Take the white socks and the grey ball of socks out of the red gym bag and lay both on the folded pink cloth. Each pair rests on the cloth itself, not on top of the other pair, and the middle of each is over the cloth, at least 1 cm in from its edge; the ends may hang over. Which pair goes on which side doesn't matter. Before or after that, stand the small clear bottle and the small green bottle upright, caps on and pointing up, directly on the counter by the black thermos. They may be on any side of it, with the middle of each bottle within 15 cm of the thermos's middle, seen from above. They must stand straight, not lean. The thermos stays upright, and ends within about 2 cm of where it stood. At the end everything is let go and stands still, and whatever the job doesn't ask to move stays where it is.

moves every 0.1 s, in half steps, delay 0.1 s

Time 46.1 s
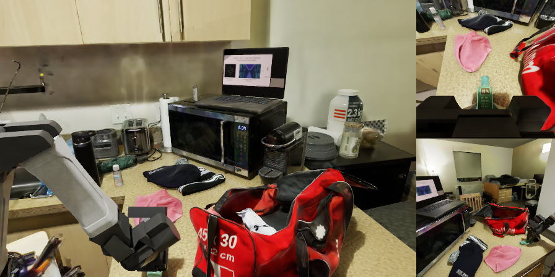C520 R459637382508562578600499491035

hold
hold
R498500499501500502534
R499500498500500500534
R500500500500500500532
R504498501500500500511
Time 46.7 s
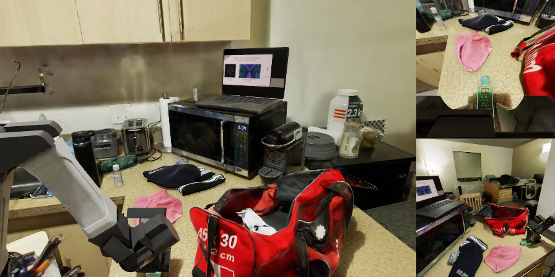C520 R458637382507562578600500491072

R504496501
R504496501
R506496500
R506496500
R508478506489500499500
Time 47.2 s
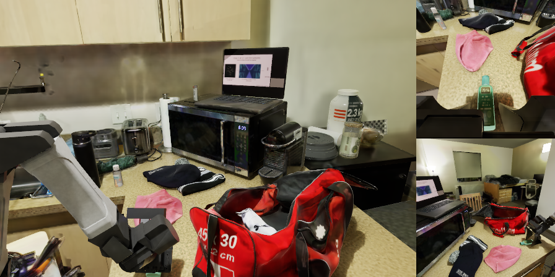C520 R458637382507562578600501491068

R507462513481500499500
R519452518467500492500
R529448523459500486500
R532464519451502486500
R529480509447506489500
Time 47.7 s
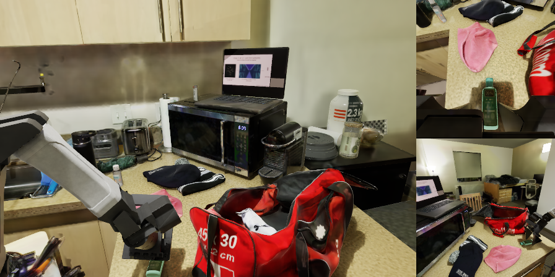C520 R456632384500577563600504494068

R528490503446508489500
R525500500444508490500
R518510497442508492500
R518512497443508494500
R518510497444508492500
